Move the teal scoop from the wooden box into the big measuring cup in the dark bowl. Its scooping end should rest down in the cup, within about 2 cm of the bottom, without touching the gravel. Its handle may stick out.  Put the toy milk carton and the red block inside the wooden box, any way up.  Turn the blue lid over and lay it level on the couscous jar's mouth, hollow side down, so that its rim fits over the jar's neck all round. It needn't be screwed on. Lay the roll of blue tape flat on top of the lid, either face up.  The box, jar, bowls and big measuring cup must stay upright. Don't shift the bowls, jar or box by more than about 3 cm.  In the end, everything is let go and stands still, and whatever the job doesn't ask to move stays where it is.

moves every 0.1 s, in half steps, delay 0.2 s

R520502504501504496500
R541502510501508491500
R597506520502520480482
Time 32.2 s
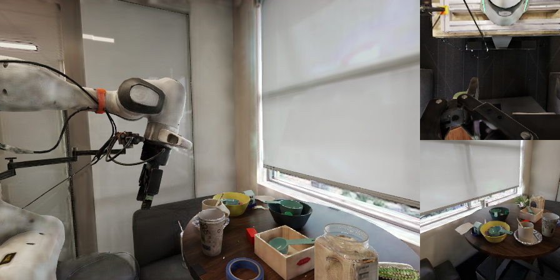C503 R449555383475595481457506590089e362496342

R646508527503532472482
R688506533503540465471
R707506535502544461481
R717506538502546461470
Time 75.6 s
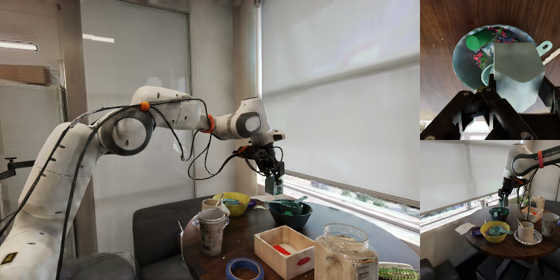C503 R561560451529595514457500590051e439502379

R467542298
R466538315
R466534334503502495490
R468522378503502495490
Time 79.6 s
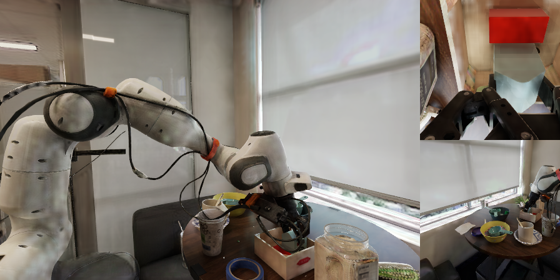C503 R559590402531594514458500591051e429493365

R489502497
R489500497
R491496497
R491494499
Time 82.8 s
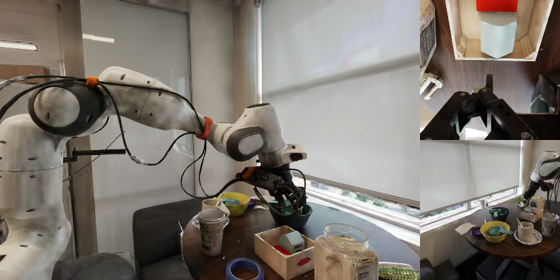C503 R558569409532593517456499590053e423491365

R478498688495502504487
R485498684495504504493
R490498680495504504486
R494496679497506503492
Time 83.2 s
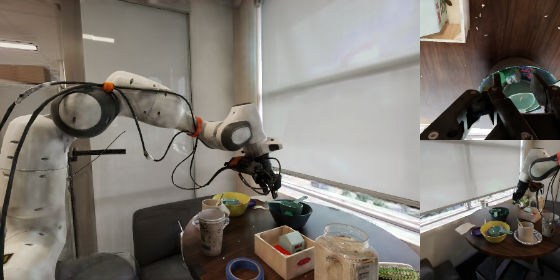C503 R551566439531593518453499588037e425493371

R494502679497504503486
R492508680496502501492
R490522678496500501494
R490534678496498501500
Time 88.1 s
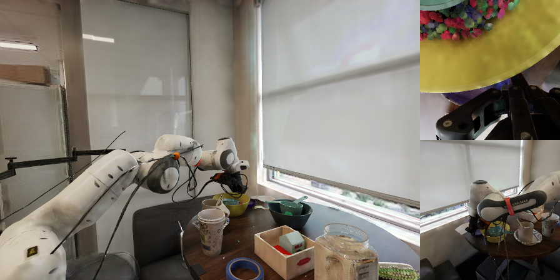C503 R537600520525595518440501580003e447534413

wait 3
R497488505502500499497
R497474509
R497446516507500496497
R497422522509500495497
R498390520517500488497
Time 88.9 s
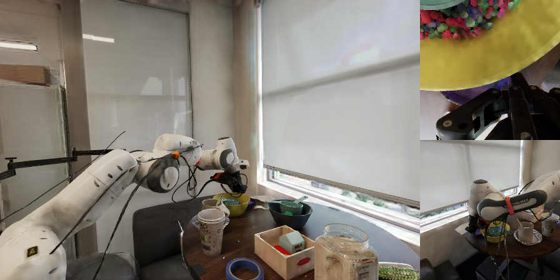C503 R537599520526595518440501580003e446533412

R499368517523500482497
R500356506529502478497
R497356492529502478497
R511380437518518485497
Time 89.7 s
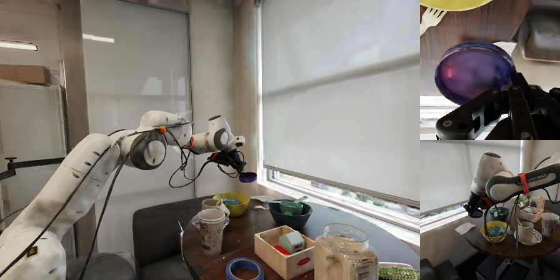C503 R540564517542585532448493585003e439515402

R547454312490558520497
R545454317490558522497
R545454323492558521497
R547458331494554521497
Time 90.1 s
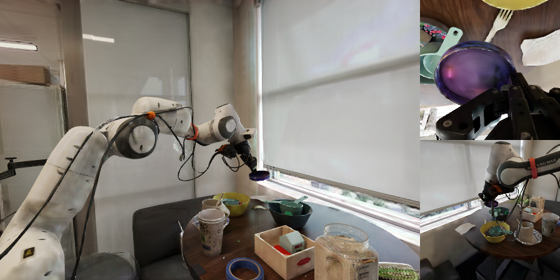C503 R551556488543589515477495597003e437507394

R554462339496552518497
R560476345497544518497
R565486348499538515497
R573502352500530513497
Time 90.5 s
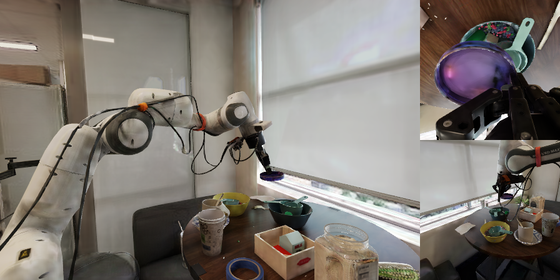C503 R559550458537593499507499600003e438504388

R577514352501524510497
R583528357500516506497
R586540358502510506497
R584544371
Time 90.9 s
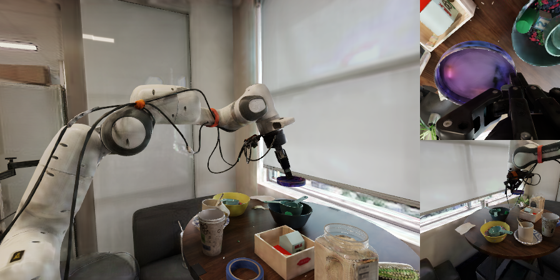C503 R569550430532594491526501597003e442504382

R582544386503500501497
R567534423
R553526457502494499497
R536514494502492499497
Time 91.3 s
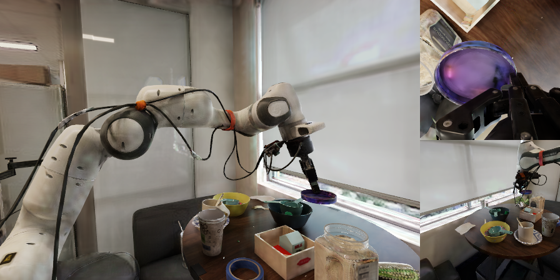C503 R580555405529595488534502594003e446506377

R527506518504490499497
R522502529504488499497
R522500529504488499497
R521500527502488499497
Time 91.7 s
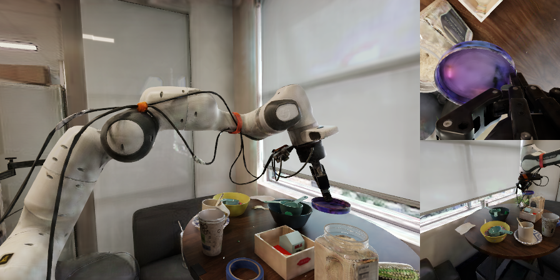C503 R582558399528595487535502594003e448507375

R523500526501490497497
R523498524501492497497
R519496519501494497497
R515492512
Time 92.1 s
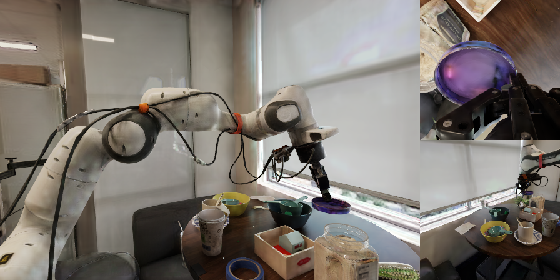C503 R583558400528595488532502595003e449508375

R508490504
R504490499
R499494496
R494498496
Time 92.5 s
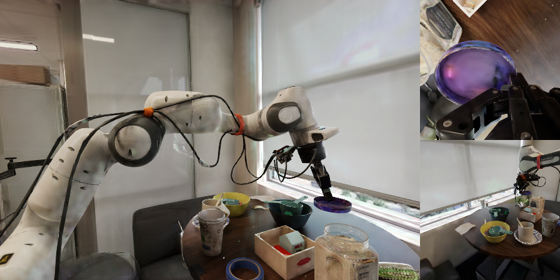C503 R586558403530595490530501595003e451510376

R492502496
R493502498
R491502499
R491502499
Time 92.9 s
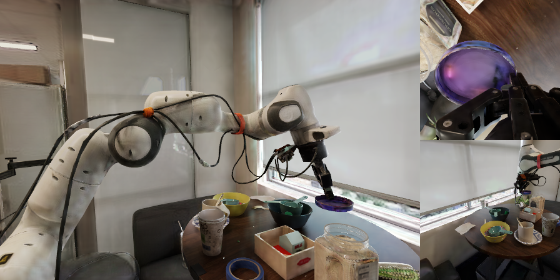C503 R586557402530595490530501595003e451510376

R491502499
R493502498
R493502498
R496500499
R496500499
hold
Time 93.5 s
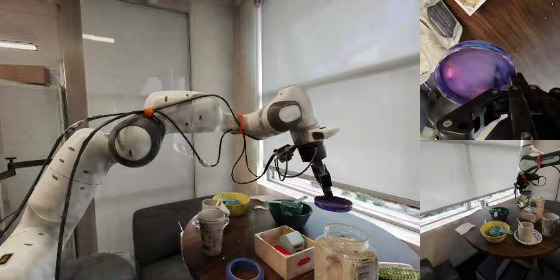C503 R586558402529595490530501595003e451510376

hold
hold
hold
hold
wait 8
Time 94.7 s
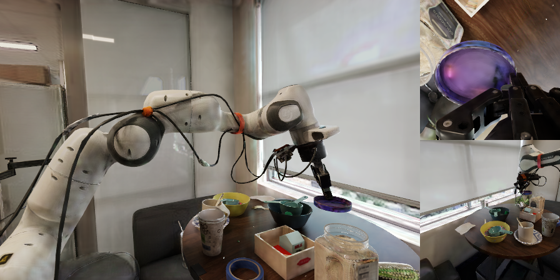C503 R585557402529595490530501595003e451509376

R497500484
R491500467
R479500431
R472498397
R464498373
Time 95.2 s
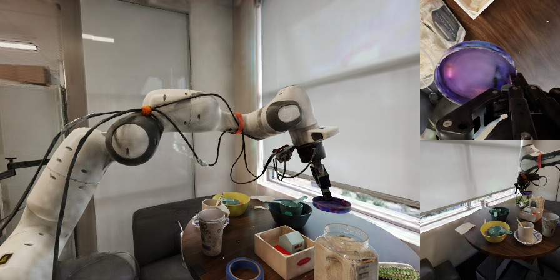C503 R584558400528595489531501595003e449508375

R457498363
R458506379
R460512399
R474524439503496497497
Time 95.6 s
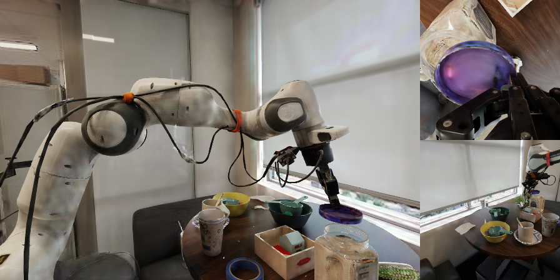C503 R579558383528595488532502595003e443502369

R487530473503496495497
R499524492503496495497
R506514500503496495497
R511504501501496496497
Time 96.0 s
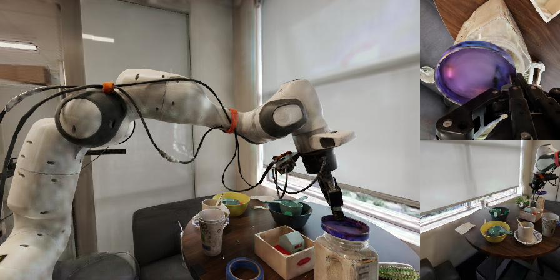C503 R574561373527596489532502595003e437497365

R513496500501496496497
R513492502503496495497
R515492501503496495497
R513494500
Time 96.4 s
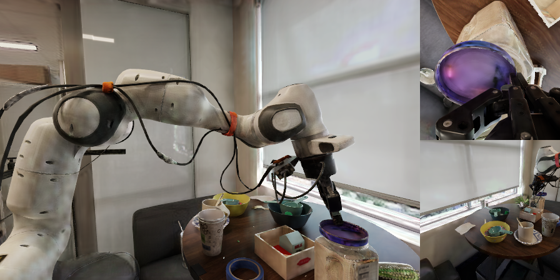C503 R574563373527596489532502595003e436497365

R509498497
R507500496
R504500494
R503502497
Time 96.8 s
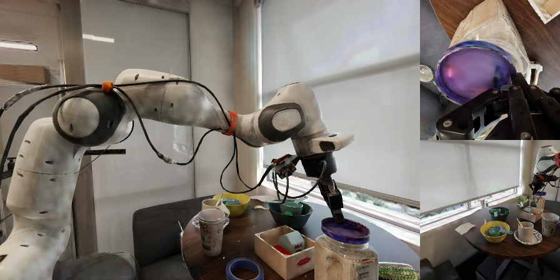C503 R575562373529595490530500595003e436497365

hold
hold
hold
hold
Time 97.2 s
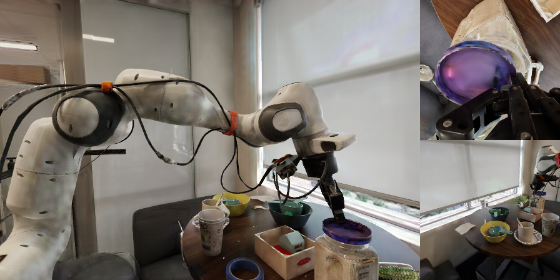C503 R575562373529595491530500595003e436497364

R503502501498502501517
R503502501498502501517
R503502501498502501515
R503502501498502501506
hold
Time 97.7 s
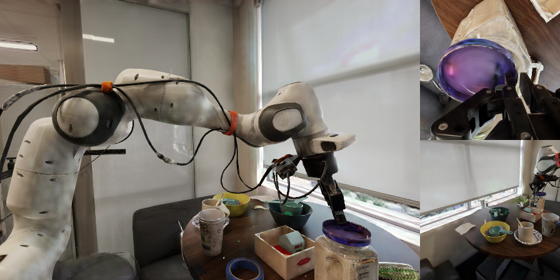C503 R575562373529595491530500595017e436497364

hold
hold
hold
R503496501
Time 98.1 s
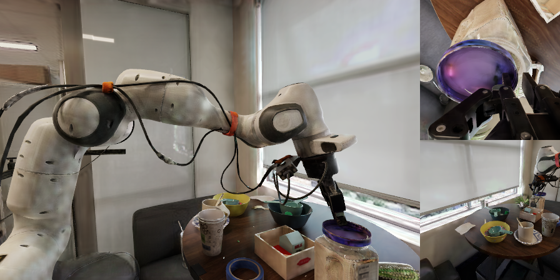C503 R575562373529595491530500595020e436497365

R502496499
R501496497
R501478497
R499460496
R494432489509510501500
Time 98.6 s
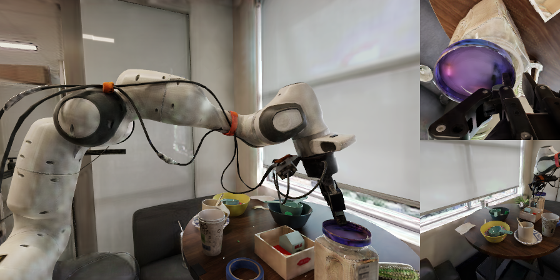C503 R576562373529595490531500595020e436497365

R489414480518522504500
R480428460545550508512
R475448443569572511512
R472470427584590512509
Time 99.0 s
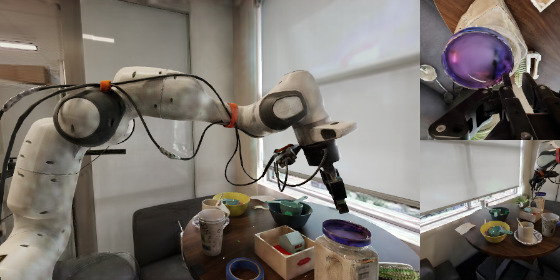C503 R576553372529595492538496593022e437497364

R469480420591598514500
R465486425595600519509
R458488438596598523509
R454496450595596532507
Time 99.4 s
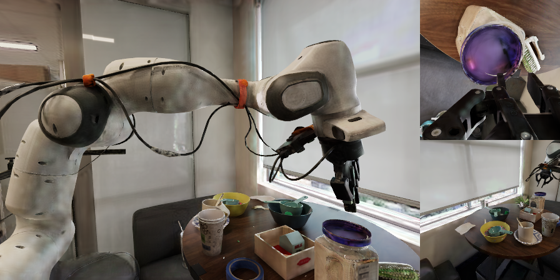C503 R575548361527595517574468560033e437497358

R453500459594592541500
R452504470593586551500
R456508475593582560500
R464514480595576570500
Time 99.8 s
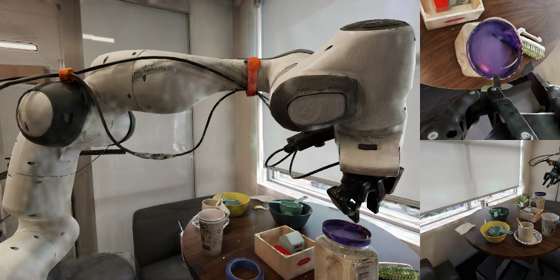C503 R571548350529585545595467501042e436497352

R473522484595570576500
R479528486597562582500
R485530486598558586500
R487526485600556587500
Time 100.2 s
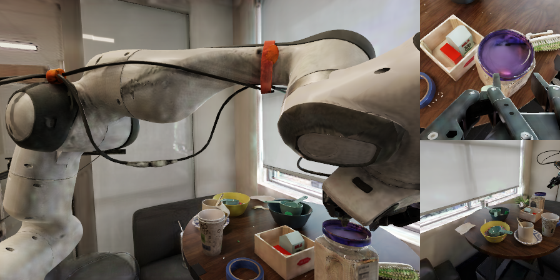C503 R565551347524568570590511457042e438499346

R491522484600556587500
R488520483600556587500
R484516484602556586500
R484510490595550578500
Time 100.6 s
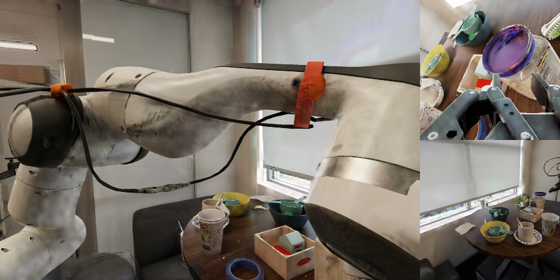C503 R564558344524540589557568454042e445504340

R484504497589548572500
R491496511568536553500
R495488523553528539500
R503480535532520521500
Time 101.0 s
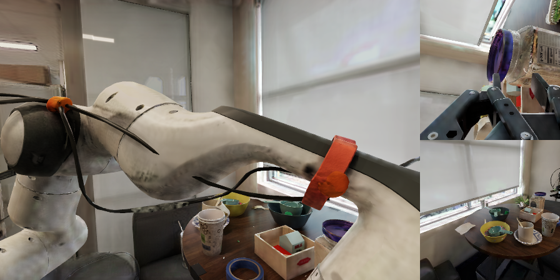C503 R563564343536512593514597482042e446506337

R509474541520516510500
R513472540509514503500
R515474539507512502500
R513476534504512501500
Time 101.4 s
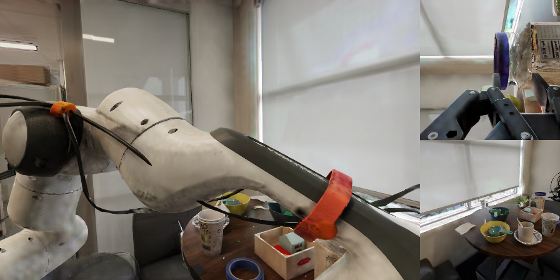C503 R564565348540502592500600498042e446506338

R514478529504512499500
R508482516504512499500
R504482505504512499500
R499482498504512499500
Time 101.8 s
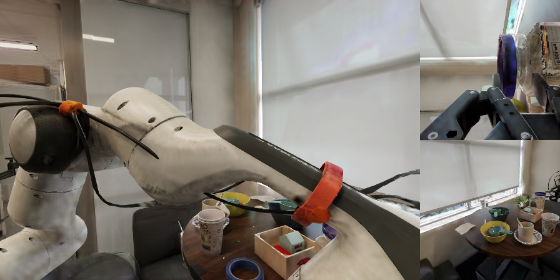C503 R567564354540502591499600498042e446506339

R498482494504512499500
R498482494504512499500
R498482494504512499500
R494484496504510499500
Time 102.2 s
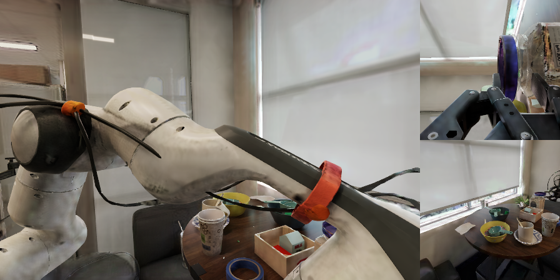C503 R567564355540502591499600498042e446505340

R494490500502506499500
R494496502
hold
hold
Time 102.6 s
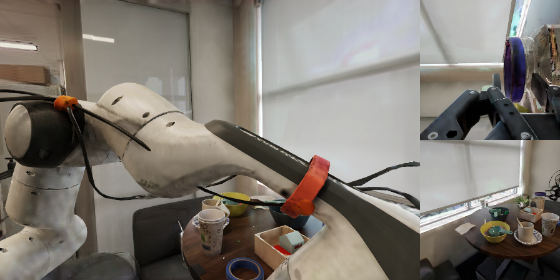C503 R567562354545500589500600500042e444503341

R504504499
R503504497
R503504497
R503504497
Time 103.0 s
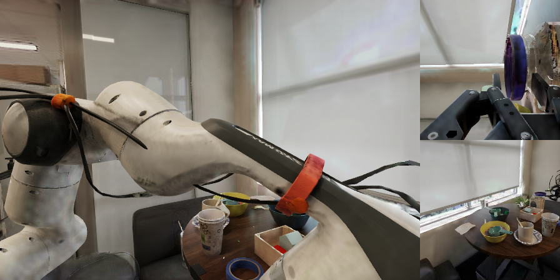C503 R566562354545500589499600500042e443503341

R503504497
R503504497
R503504497
R503504497500498500460
R503502497500498500460
R503502497500498500462
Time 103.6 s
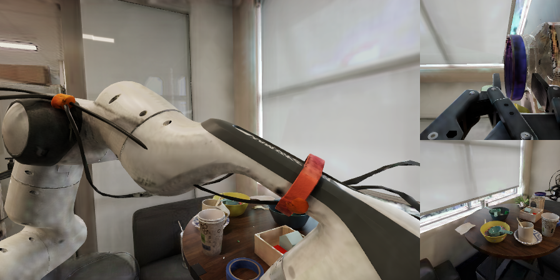C503 R566562354545500589500600500040e443503341

R504500499500498500472
R502498499500498500482
R501498502500498500485
R498498501500498500485
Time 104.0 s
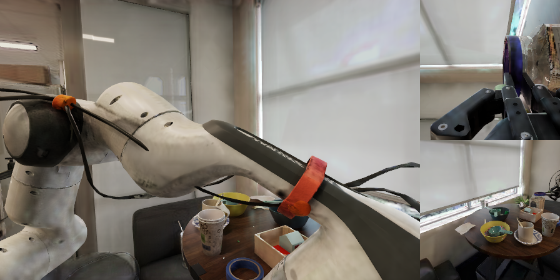C503 R567562354545500589500600500015e443503341

R498498501500498500485
R496498501
R496498501
R496498501
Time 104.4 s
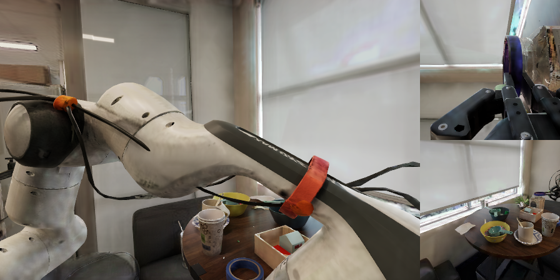C503 R567562354545501589500600499015e443503341

R496498501
R496476501
R496454501
R499440504480498471490
R499430509462498443490
R498432513442496414490
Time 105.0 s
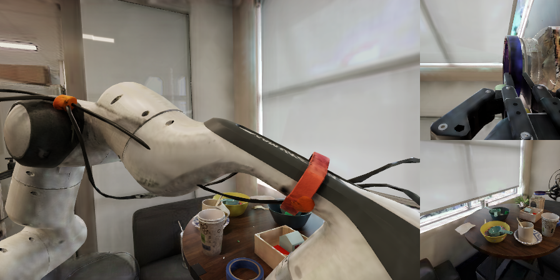C503 R568560354545500590502600499015e443503341

R497442518431496399490
R502454520426494390490
R506464523422494387490
R508474523420492385490
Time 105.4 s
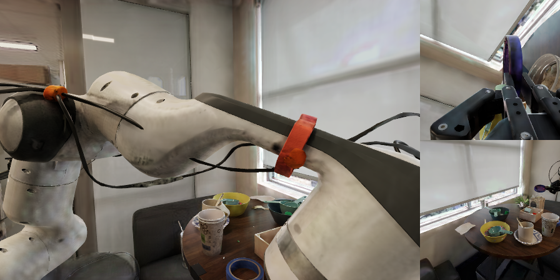C503 R568550355542503591543587477015e440501342

R509480522420490385490
R509484520420486385490
R508488518420482385490
R508496516420480385490
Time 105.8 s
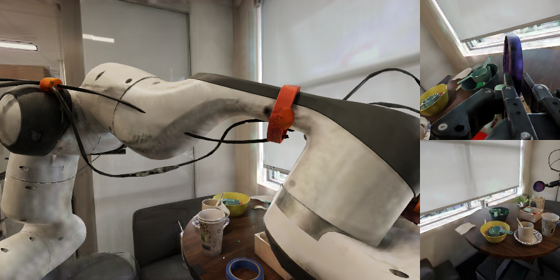C503 R569545357541512590583535457015e438499344

R509502516420476385490
R508508516422474385490
R507510515422470387490
R506516513422468387490
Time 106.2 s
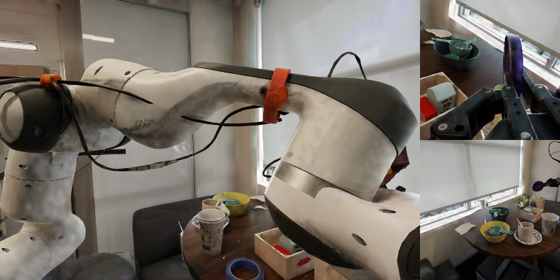C503 R570544360540522589589467468015e436498345

R505518509425466388490
R504522507426464392490
R503526508429464395490
R502532506448476425490
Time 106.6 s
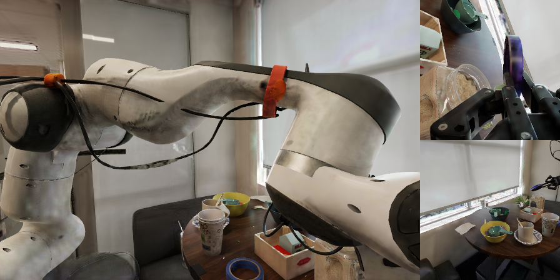C503 R571547361540531587556417504015e436497346

R501538504465486452490
R499532503480496477490
R496526501488500489490
R498518501492502494490
